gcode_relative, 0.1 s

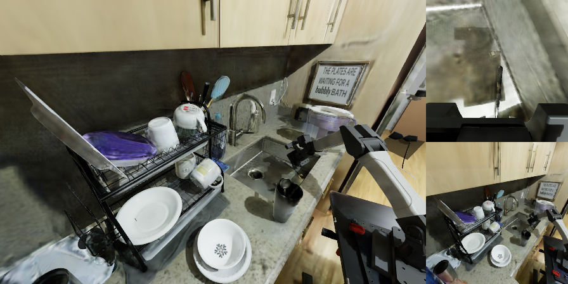R 402 -413 52, 40 -40 -83, -41 -88 22, 43. Camera 276 534 730, 57 -64 -51, -75 -66 -2

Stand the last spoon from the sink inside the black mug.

G91 G1 X0.1 Y0.7 Z-8.0 A0.0 B0.0 C0.0 S34.8
